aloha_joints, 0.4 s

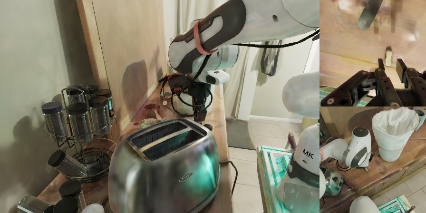R joints -82 -50 69 -157 53 118 106, 340 -108 55, -1 0 -100, 31 -95 0, 25. Camera 272 532 426, 28 -86 -43, -95 -30 -2
[-1.423, -0.879, 1.199, -2.742, 0.930, 2.061, 1.851, 0.28]

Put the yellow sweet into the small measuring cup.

[-1.430, -0.878, 1.203, -2.747, 0.930, 2.075, 1.839, 0.28]
